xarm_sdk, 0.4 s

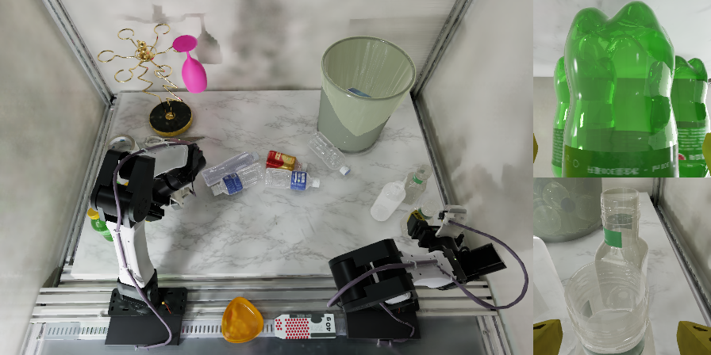R 191 -445 127, 95 -5 -31, -6 -100 -2, 66. L 272 354 76, -13 80 -58, -99 -15 1, 92. Camera -164 -10 951, 50 0 -87, -1 -100 -1
right.set_servo_cartesian([191.3, -445.1, 127.5, -175.5, -72.2, -7.7])
right.set_gripper_position(606)
left.set_servo_cartesian([272.0, 354.3, 75.6, 178.7, 54.3, -82.6])
left.set_gripper_position(842)

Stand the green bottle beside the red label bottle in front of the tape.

right.set_servo_cartesian([178.3, -440.8, 145.3, -181.1, -73.8, 0.0])
right.set_gripper_position(612)
left.set_servo_cartesian([281.2, 307.8, 117.8, 184.0, 51.7, -76.6])
left.set_gripper_position(840)
